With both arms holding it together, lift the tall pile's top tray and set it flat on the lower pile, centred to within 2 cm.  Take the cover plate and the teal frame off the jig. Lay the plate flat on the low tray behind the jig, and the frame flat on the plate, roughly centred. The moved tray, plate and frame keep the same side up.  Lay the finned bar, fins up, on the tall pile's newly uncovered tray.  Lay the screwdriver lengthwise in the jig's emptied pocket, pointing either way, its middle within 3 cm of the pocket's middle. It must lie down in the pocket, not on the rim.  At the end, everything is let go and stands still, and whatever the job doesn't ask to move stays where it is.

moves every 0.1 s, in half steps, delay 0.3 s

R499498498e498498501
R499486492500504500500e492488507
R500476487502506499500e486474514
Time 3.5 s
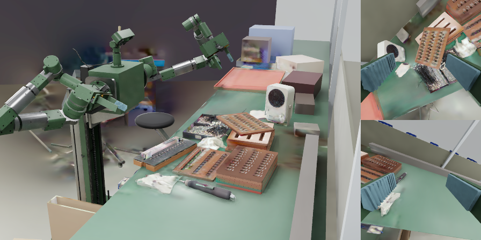C520 R444616590587537468479470407086e331625558 L561614775554582479425535444086e543613843

R500466481502508499500e479464518
R501456474502510499500e477452525
R504446471503510501500e477436530
R510436469503512501500e481422535
R518428468501514502500e488406538
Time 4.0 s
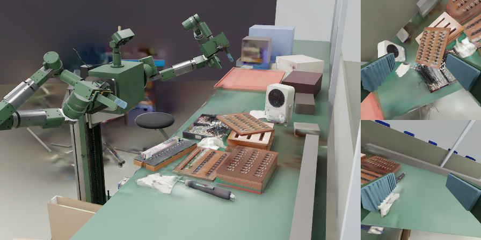C520 R444612587586538466475472407086e328619560 L561614775554582479425535444086e543613843

R528422466499514503500e498394541
R542416470496512501500e510384545
R557412475492510503500e528374547
R574410482491510505500e551366547
R597412491489506506500e575362548
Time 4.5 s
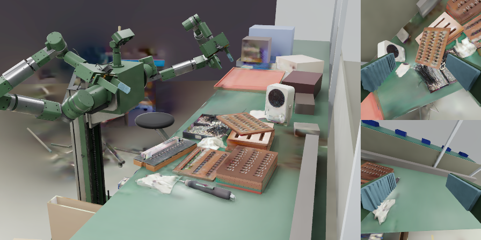C520 R449594579581539457466473410086e327596569 L561614775554582479425535444086e543613843

R622420503488502507500e598366548
R645430518486498507500e624370549
R669448537486494507500e649384548
R688470556486490509500e670400547
R705498573489486510500e690422549
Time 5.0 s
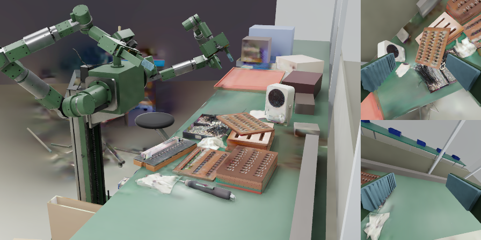C520 R474572577578538450462465414086e344563581 L561614775554582479425535444086e543613843

R716526592491480512500e705446550
R720556614493476511500e711474549
R718586632498476511500e716502552
R707616649500474513500e716528556
R691640663505472513500e706554558
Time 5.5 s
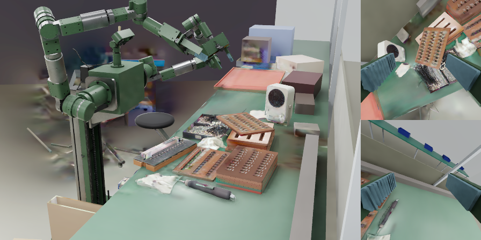C520 R519567591580540455474456414086e385542592 L561614775554582479425535444086e543613843

R671660674509470514500e692576561
R647674685513470512500e677594566
R621682688517474513500e659610568
R594682689519476512500e638620571
R569678686521478512500e615622571
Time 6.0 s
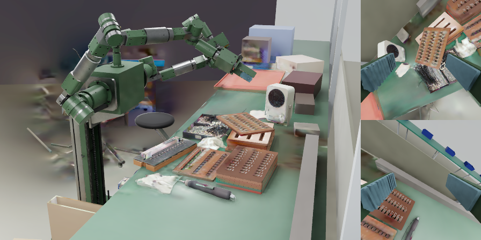C520 R575601635584550480502459409086e442554607 L561614775554582479425535444086e543613843

R547668677522480513500e596622572
R527656669522482513500e576620570
R511640655521486512500e559612568
R501624640519488510500e544600563
R493604622518490508500e531588557
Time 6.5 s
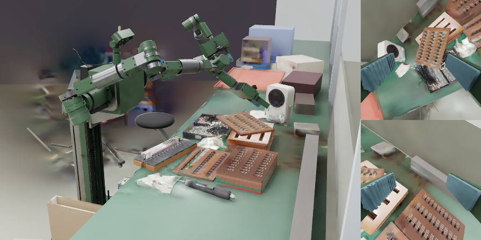C520 R595646681580560506524478405086e473584625 L561614775554582479425535444086e543613843

R488586602515492507500e521574548
R489566581513494506500e514558540
R490546561508496505500e509542531
R494524536e503524520
R497510516e502510510
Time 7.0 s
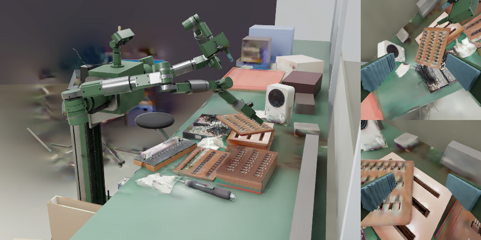C520 R594674712573564523533496406086e483606638 L561614775554582479425535444086e543613843

R500502506
R499500504
hold
hold
R501498504
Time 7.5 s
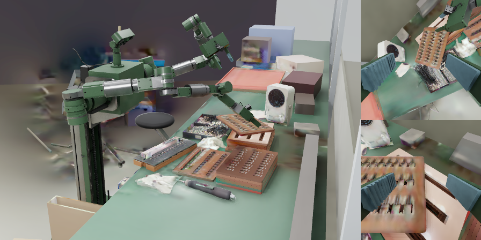C520 R593678718572565526535500406086e484611642 L561614775554582479425535444086e543613843

hold
L502502499e500500500
L504510501498492501500e500504500
L509520501498484501500e502506499
L515530501496478501500e502510499
L520540501496472501500e501514502
L522548503496468501500e503516501
L523556505494464500500e503520501
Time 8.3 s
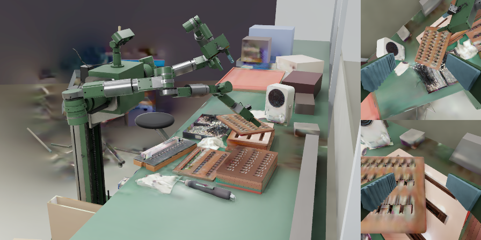C520 R593678718572565526535500406086e484611642 L562617775555582482430533437086e543614843

L524562506493460498500e501522502
L522566507493460498500e503522501
L520570508492458496500e501524502
L519574510491458493500e501526502
L515576512490460491500e501528502
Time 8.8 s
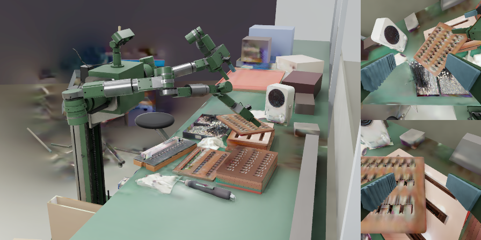C520 R593678718572565526535500406086e484611642 L568631775558581496455529416086e543619843

L510576511488462491500e501528502
L509576512488464491500e501526502
L504574511490464491500e500526500
L500572513490468489500e500526500
L498568511488472490500e499526503
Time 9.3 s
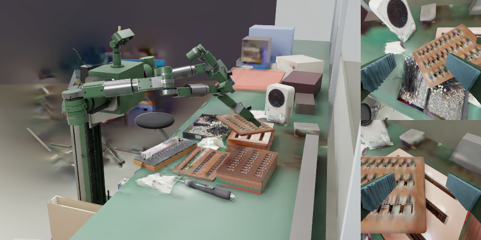C520 R593678718572565526535499406086e484611642 L572650778563577511493521402086e544625843

L495564510488474490500e499524503
L493556509490478491500e500520500
L493550509491482493500e498518501
L493544509491486493500e499516503
L492536507494488494500e499514503
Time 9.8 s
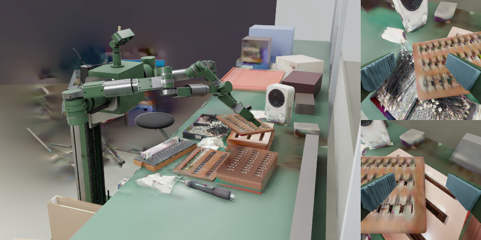C520 R593678718572565526535499406086e484611642 L571668781566572521522508403086e544631843

L493524505494492496500e500510500
L496514501e500506500
L500506500e500502500
hold
hold
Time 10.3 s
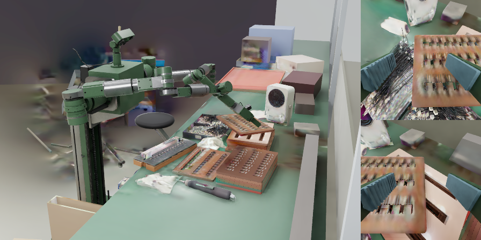C520 R593678718572565526535499406086e484611642 L570677782567570524533500406086e543635844

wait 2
R508508504502500499460 L501506504500498500460
R513518508500500500460 L505514507500498500460
R517522511501500502472 L505516509500498500472
R516522514501498502490 L505516509500498500490e497486510
R510516509500500500495 L504510505500500500495e498480507
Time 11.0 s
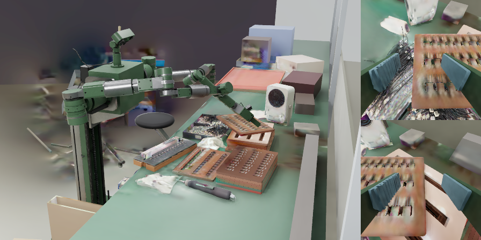C520 R595679718572564526535499406061e484613643 L570678783567570524534500406061e543635844

R507516508 L508510504
R511518507e503534508 L510518505
R510518505e502536506 L508516505
R503518501 L505516502
R499518498 L502518499
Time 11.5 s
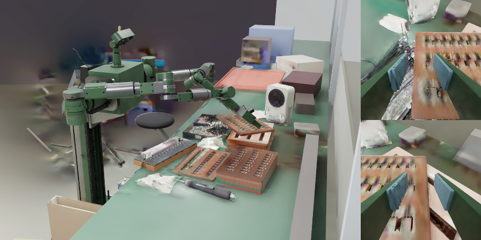C520 R598684721572564526535499406044e485619648 L572682784567570524534499406043e542634847

R500512500 L500512500e502492499
R500510500 L500510500e502490499
R500512500 L500510500
R500514500 L500510500
R501512502 L500510500
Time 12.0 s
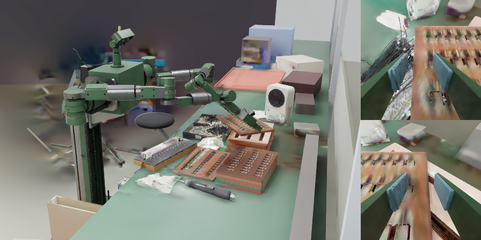C520 R599687721572565527535500406044e485624648 L572686785567570524534500406042e542636847

R500506500500500500460e501516496 L500506500500500500460
R498502501500500500460e502512493 L500502500500500500460
R500500500503500501472 L500500500500500500473
R500500500501500502473 L500500500500500500493
R500500500500500500473
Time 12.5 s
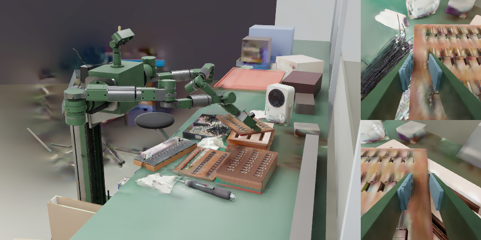C520 R599690721572564526535499406028e485627649 L573688785567570524534500406026e542636847

hold
hold
R500496500 L500494500
R500490500 L500490500
R500484500 L500484500
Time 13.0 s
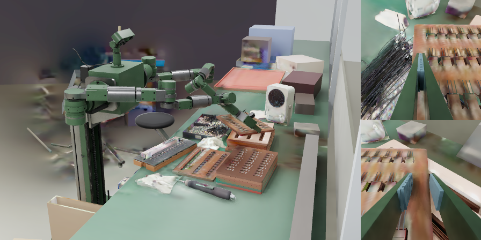C520 R599690721572564527535499406028e485627648 L573688785567570524534500406000e542636847

R500478500 L500480500
R500474500 L500476500
R501474502 L501476502
R503484501 L501486502
R503492501e501508497 L500496500e501488497
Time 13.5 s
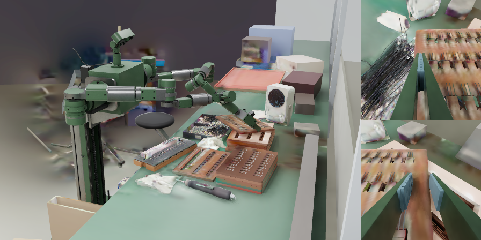C520 R599687721571565526536498407028e485626648 L572685785567570524535500406000e542634848

Le501490497
hold
hold
hold
hold
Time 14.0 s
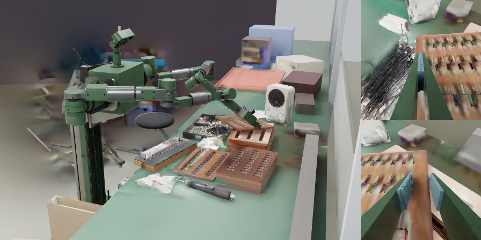C520 R599685721571565526536498407029e485625647 L573682785567570524534500406000e542632847

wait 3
R500508500 L505502502500498500540
R500514500 L510504503500498500540
R498518501 L507510502500500500529
R500518500 L503514501500500500509
R500518500 L501514502
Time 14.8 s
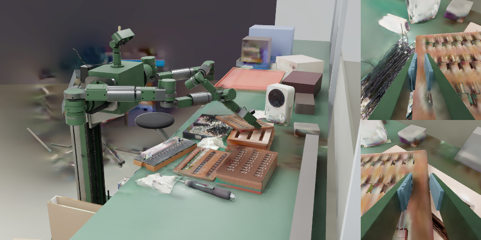C520 R599685721571565527535500406029e485626647 L573683785567570524535500406022e542632848

R498518501 L500514500
R498514501 L500516500
R499510498e501518496 L500518500
R497506499e501518496 L500516500
R497504499 L500514500
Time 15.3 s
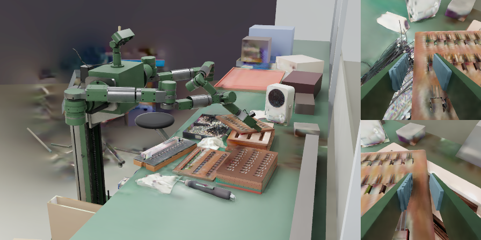C520 R599688721572564527533502406029e485628647 L574686785567570524535499406041e542633848

L500512500
L500512500
L500506500500500500460
L498502501500500500460
L500500500500500500472
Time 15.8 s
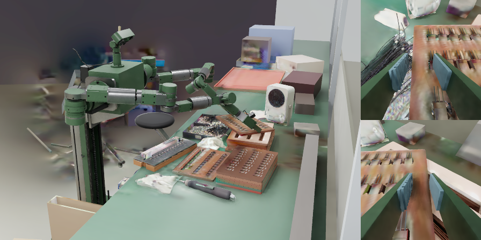C520 R599689721572564527533502406029e485630647 L574689785567570524535499406041e542635848

L500500500500500500472
L500500500500500500472
R500496500 L500496500
R502490499 L501490502
R500484500 L501484502
R500480500 L500480500
R500476500 L502476499
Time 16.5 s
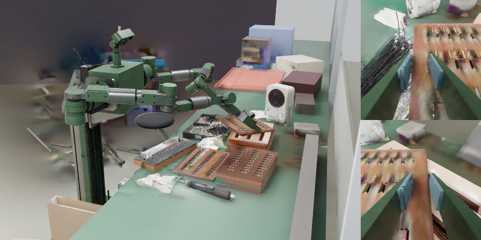C520 R599689721572565527535500406028e485630647 L573690785567570524535500406028e542635848

R501474502e501500496 L502474499
R503484501e501506497 L501484502
R501496502 L501494502
hold
hold
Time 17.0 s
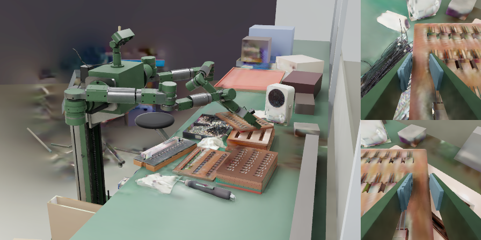C520 R599685721571565526535500406028e485629646 L573686785566571524535500406028e542633848

R497498492 L502498493
R496498484502504499490 L503498486500504500490
R496498476500506500490 L504500482
R492498473500506500490 L503500480500506500490
R494498470500506500490 L505500477500506500490
R494500470500506500490 L505500477500506500490
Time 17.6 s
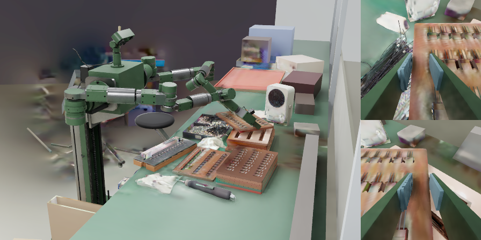C520 R598684719572565526534500406028e486628643 L574685784567571524533500406028e542632847

R492500471502506499490 L505500477
R494498470500506500490 L505500477500506500490
R494498470500506500490 L505500477500506500490
R494498479e499508479 L504498482
R494498477500506500490e498510477 L504500482500504500490
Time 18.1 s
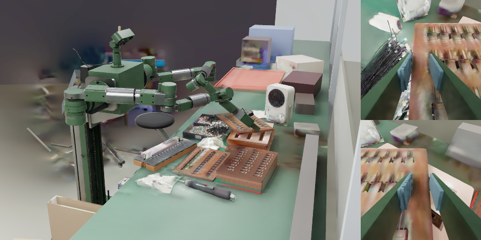C520 R596685713573565522529500404028e486627637 L575685779567571521529501404028e544632844

R493500475500508500490 L505500479500506500490
R492500473502506499490 L505500479500506500490
R492500471502506499490 L505500477500506500490
R494498470500506500490 L504500475500506500490
R494498470500506500490 L504500475500506500490
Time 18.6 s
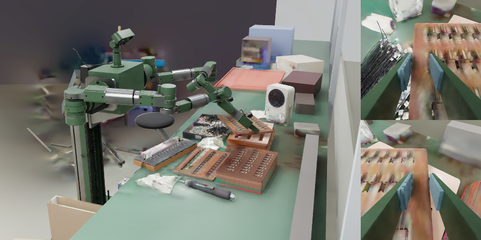C520 R594685706574565518524500403028e486627630 L576685773568571517524500403028e545631840

R492498471500508500490 L504500475500506500490
R494500479 L503500484
R495498481502504499490 L505500483499504498490
R493498475502506499490 L505500479499506498490
R494498470500508500490 L504500475
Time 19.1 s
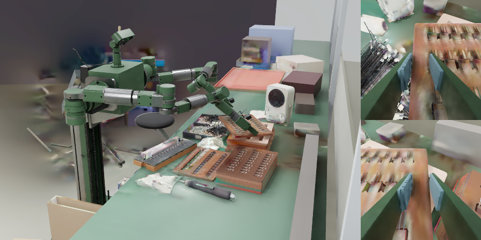C520 R591685699575565514519500402028e485625624 L577685767569571513519500402028e546631837

R492500471500508500490 L504500475500504500490
R492500471502506499490 L506500475500506500490
R492498471502506499490 L506500475500506500490
R492498471500506500490 L504500475500506500490
R495498481 L503500484
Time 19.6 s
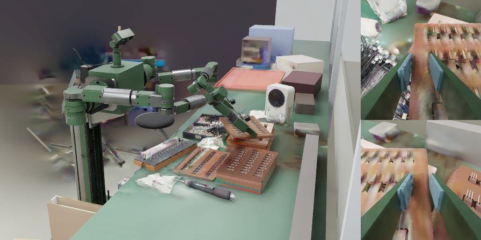C520 R589685693575565511515499401028e484624620 L578685761570571511515500401028e546631834

R496498482502506499490 L505498483500504500490
R494500477502508499490 L505498479500506500490
R492500471500506500490 L504500475500506500490
R492498471500506500490 L505500473500506500490
R492498471500508500490 L506500475500506500490
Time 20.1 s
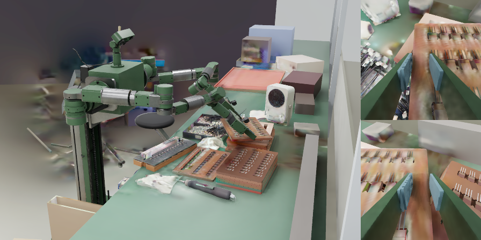C520 R587685687576565507510500400028e483623615 L579685755570571507509500400028e547630830

R492498471502508499490 L506500475500506500490
R492498471502506499490 L506500475500506500490
R496498482 L503500484
R496498482500504500490 L503500484502504499490
R491500476500506500490 L505500477
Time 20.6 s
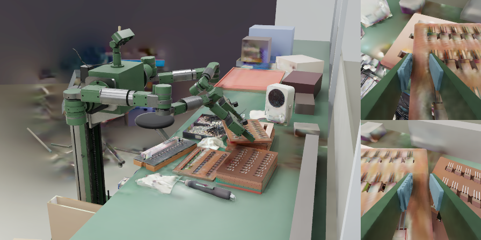C520 R584685679576565503504500400028e482622611 L580685748570571503504500400028e548630827

R491500474502508499490 L505500473500506500490
R492500473502508499490 L505500473500506500490
R492498473500506500490 L506500475500506500490
R492498471500506500490 L503498473500506500490
R492498471502508499490 L504500475500506500490
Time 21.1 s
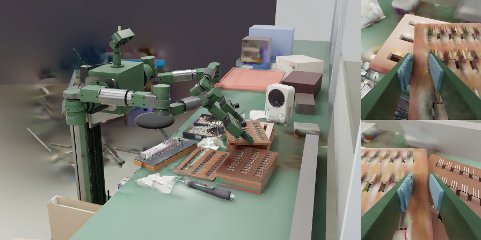C520 R582685674576565500500500400028e481621607 L581685743571571500500500400028e548629823

R492498471502508499490 L506500475500506500490
R492498471500506500490 L505500473500506500490
R491498474500506500490 L505500473500506500490
R491498474502508499490 L504500471500506500490
R490500472502508499490 L504500471500506500490
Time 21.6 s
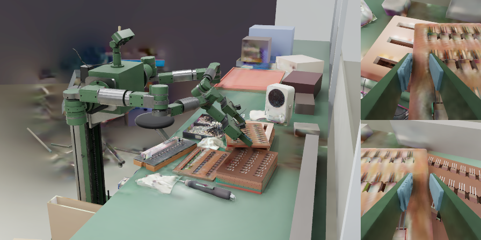C520 R580685667576565496495500400028e479620603 L583685736570571496494500400028e549629819

R492500471500508500490 L505500473500506500490
R493498475500506500490 L506500475500506500490
R493498475502506499490 L506500475500506500490
R491498474502508499490 L505500473500506500490
R490500472502508499490 L505500473500506500490
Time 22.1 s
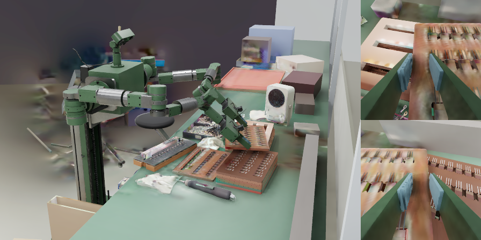C520 R577685660575565491489500401028e477619599 L584686729570571492489500401028e549629815

R492498473500506500490 L505498473499506498490
R492498473500506500490 L504500471499506498490
R491498474502508499490 L504500471500506500490
R491500476502508499490 L504500475500506500490
R491500476501506497490 L504500475500506500490
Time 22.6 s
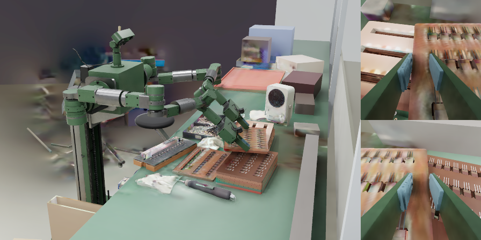C520 R575685654575565488484499401028e476618595 L585686722570571488484500401028e549628811

R491498474501506497490 L505500473500506500490
R492498473500508500490 L504500471500506500490
R493498475500508500490 L504500471500506500490
R491498476502508499490 L505500473500506500490
R491500474502506499490 L505500473500506500490
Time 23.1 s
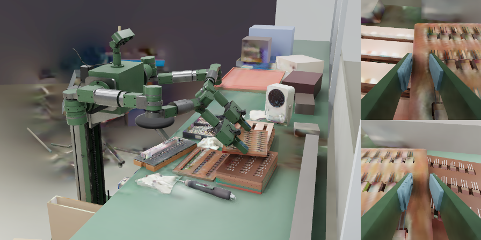C520 R572685646574565483478500402028e473618591 L586686714569571484477500403028e549628807

R491500474502506499490 L505498473500506500490
R491498474500508500490 L504500471500506500490
R491498476500508500490 L504500471500506500490
R491498476502506499490 L505500473500506500490
R491500474502506499490 L505500473
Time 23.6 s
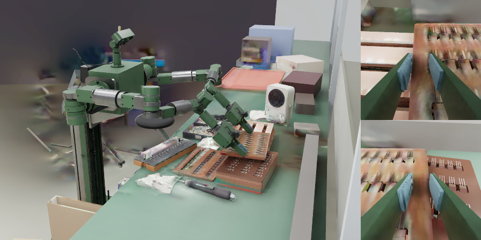C520 R569685640573565479472500404028e472617588 L587686706568571480472500404028e548628802

R492500473500508500490 L504500471500506500490
R491498476500508500490e494488494 L504500471500506500490
R492498477501506497490 L505500473500506500490
R496498484 L502500482
R495498485500504500490 L502500482500504500490
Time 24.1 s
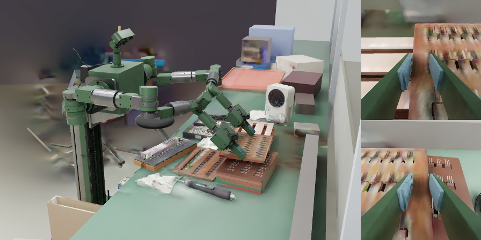C520 R567685633571565475467499406028e470616585 L589686699566571476467500406028e548628798

R493498479500506500490 L504500475500506500490
R491498476502508499490 L505498473502506499490
R491500476502508499490 L504500471502506499490
R491500476500506500490 L502500471500506500490
R491500476500506500490 L503500473500506500490
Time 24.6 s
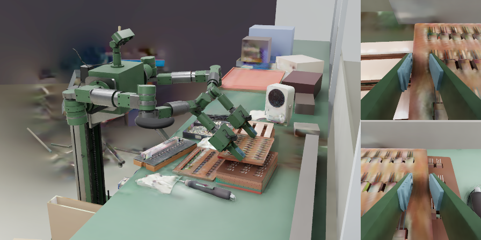C520 R565685629571565472464499407028e468615584 L589686693565571474463500407028e547628795

R491498476502508499490 L505500473
R496498482 L503500480500504500490
R498500482 L500502481
R496504478 L498504475
R496506472 L499506473
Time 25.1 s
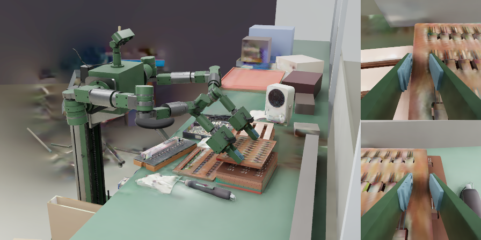C520 R563685622569565468458499409028e466615580 L590686685564571471458500409028e546627789

R496506472 L499506473
R498504475499504498490 L499506475500502500490
R498508477 L498510477
R498512475 L498514477
R498512477 L498514477
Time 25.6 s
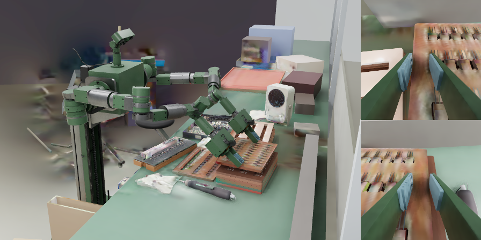C520 R562687616568565467457500410028e463615577 L590687679564571470457500410028e544628783

R498514484 L498516484
R500518487 L498518490
R500518494 L499518496
R501514497 L499516498
R500506500502500499515 L500508500500500500514
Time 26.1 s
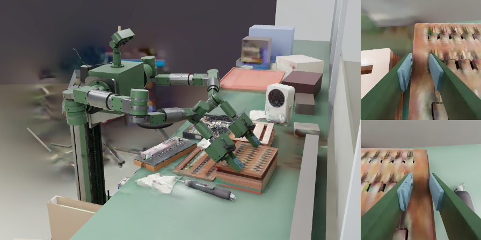C520 R561690612568565467457499410028e462616574 L590690674564571470457500410028e543630779

R500502500500500500515 L500502500500500500514
R500500500500500500510 L500500500500500500510
hold
hold
hold
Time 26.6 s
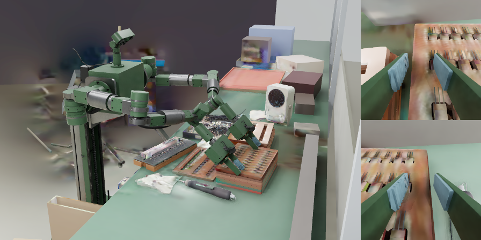C520 R561692611569564467457499410043e462618574 L590692674564571470457500410042e543631778

R500482500 L500482500
R500464500 L500464500
R502426499502500499540 L502426499499500498540
R500396500502500499540 L500398500500500500540
R502430499471474513528 L502432499531534485528
R500480500442446527508 L500480500559568470508
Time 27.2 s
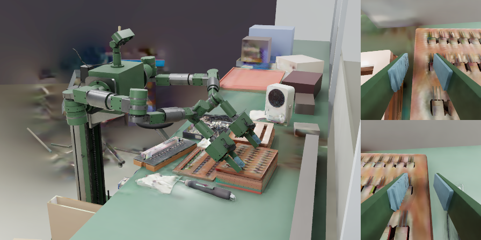C520 R561686611569565467457500410051e461615574 L590687674564571470457500410050e542628778

R500500500435440532500 L500498500567574467500
R502498499434440530500 L502496499567574467500
R500498500434438530500 L502496499568574469500
R500498500435438532500e499446528 L500498500568574469500
R500498500435440532500e501446533 L499498498567574467500
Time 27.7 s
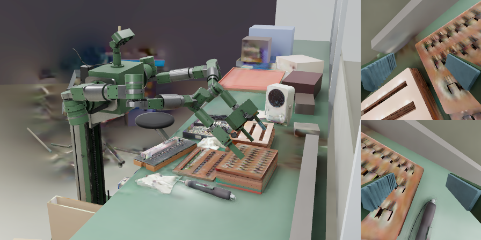C520 R561675611569565467497457410086e459601576 L591676674564571470427544448085e541615778

R501496502434440530500 L500498500567574467500
R501498502434438530500 L500496500567576467500
R500498500433438533500 L500498500569576467500
R481474511462466518500 L480474509538542482500
R461450522494494502500 L458450519508508497500
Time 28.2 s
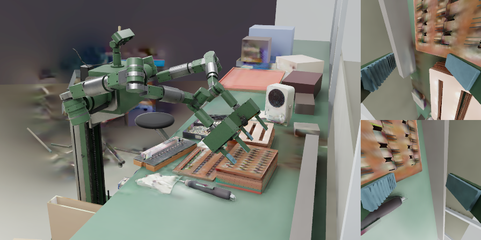C520 R561675610569565467556424468086e459589583 L591675674564571470442570541085e538604776

R474464516 L472464512
R494488502 L495488504
hold
hold
hold
